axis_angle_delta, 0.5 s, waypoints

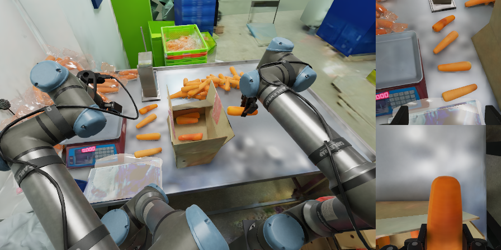R 460 -208 356, -5 17 -98, -100 -3 4, 40. L 370 365 429, 48 1 -88, 0 -100 -1, 88. Camera -112 24 935, 64 3 -77, 3 -100 -1

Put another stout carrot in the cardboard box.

right position: -0.1 8.2 5.6; rotation: 0.03 0.12 0.99 7.5; gripper: 0.0
